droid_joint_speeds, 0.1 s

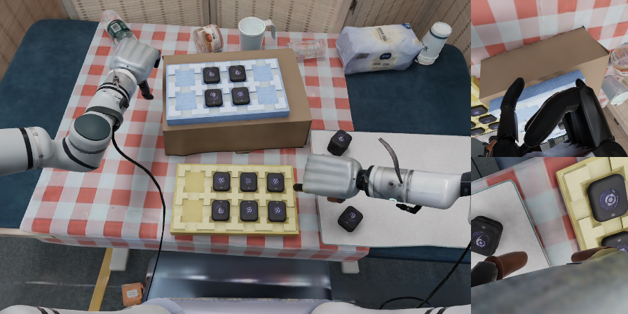R joints 38 -67 7 -99 -119 32 -31, 303 -179 70, 1 0 -100, 37 93 0, 47, tips -5 88 130, -13 126 157, -17 76 90, -33 82 79, -47 83 64. L joints -46 -91 -36 -83 27 50 77, 555 203 141, 21 -41 -89, 96 -9 27, 74, tips 30 82 134, 44 144 144, 33 86 79, 49 84 69, 60 88 52. Camera 13 15 723, 50 -2 -87, 0 -100 2

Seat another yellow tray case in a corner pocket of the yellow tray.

[-0.70, 0.06, 0.22, -0.29, 0.35, -0.15, -0.55, 0.47, 0.000, 0.000, 0.000, 0.000, 0.000, 0.000, 0.000, 0.000, 0.000, 0.000, 0.000, 0.000, 0.000, 0.000, 0.000, 0.00, 0.00, 0.00, 0.00, 0.00, 0.00, 0.00, 0.25, 0.000, 0.000, 0.000, 0.000, 0.000, 0.000, 0.000, 0.000, 0.000, 0.000, 0.000, 0.000, 0.000, 0.000, 0.000]
